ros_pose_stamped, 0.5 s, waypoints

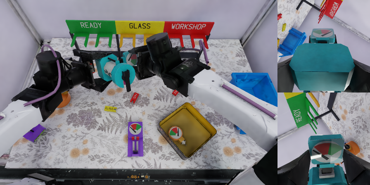R 421 25 243, 75 36 -55, -54 -15 -83, 56. L 377 109 256, 72 -62 -33, 49 10 87, 82. Camera 14 7 708, 50 0 -87, 1 -100 1
right_pose: {position: {x: 0.4205, y: 0.0247, z: 0.2428}, orientation: {x: -0.722, y: 0.506, z: -0.230, w: 0.412}}
right_gripper: {position: 0.0561}
left_pose: {position: {x: 0.3770, y: 0.1090, z: 0.2564}, orientation: {x: 0.657, y: 0.484, z: 0.129, w: 0.564}}
left_gripper: {position: 0.0818}

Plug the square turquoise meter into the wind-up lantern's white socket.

right_pose: {position: {x: 0.4153, y: 0.0322, z: 0.2438}, orientation: {x: -0.727, y: 0.498, z: -0.221, w: 0.417}}
right_gripper: {position: 0.0159}
left_pose: {position: {x: 0.3757, y: 0.1082, z: 0.2560}, orientation: {x: 0.658, y: 0.483, z: 0.124, w: 0.565}}
left_gripper: {position: 0.0407}
